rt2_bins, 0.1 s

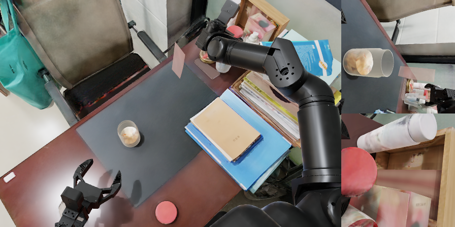R 593 -594 101, 14 -74 -66, -98 -18 0, 77. L 462 84 103, 48 -83 -27, -87 -50 0, 94. Camera 174 53 965, 32 -25 -91, -62 -78 0

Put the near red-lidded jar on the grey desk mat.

0 130 123 128 128 128 128 49 128 128 128 128 128 128 0
